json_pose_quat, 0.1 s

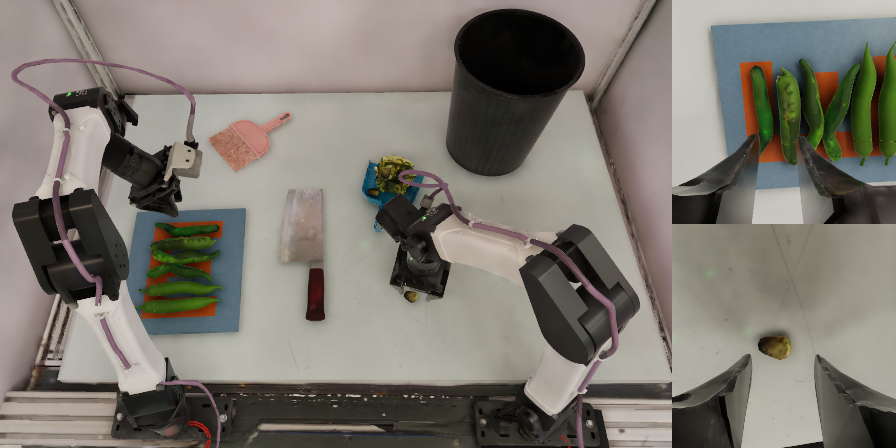R 237 -120 31, 23 -8 -97, -29 -96 2, 44. L 352 323 149, -1 -57 -82, -100 0 1, 26. Camera -174 6 968, 51 3 -86, 2 -100 -2
{"right": {"position": [0.237, -0.120, 0.031], "rotation": [0.025, 0.982, -0.144, 0.121], "gripper": 0.044}, "left": {"position": [0.352, 0.323, 0.149], "rotation": [0.216, 0.677, -0.671, 0.209], "gripper": 0.026}}

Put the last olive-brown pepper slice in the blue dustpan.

{"right": {"position": [0.240, -0.114, 0.017], "rotation": [0.018, 0.984, -0.128, 0.125], "gripper": 0.043}, "left": {"rotation": [0.217, 0.677, -0.671, 0.209]}}
